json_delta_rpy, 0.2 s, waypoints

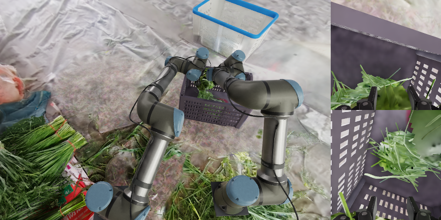R 778 -335 225, 19 33 -93, -98 -1 -20, 45. L 769 -222 238, 20 0 -98, 98 2 20, 44. Camera -144 24 1237, 56 -1 -83, -4 -100 -1

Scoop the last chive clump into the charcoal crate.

{"right": {"position": {"x": -1.8, "y": -0.9, "z": -13.9}, "rotation": {"roll": 0.5, "pitch": 0.4, "yaw": 0.5}, "grip": 0.50}, "left": {"position": {"x": -0.1, "y": -4.8, "z": -10.8}, "rotation": {"roll": 0.3, "pitch": -0.1, "yaw": 0.3}}}
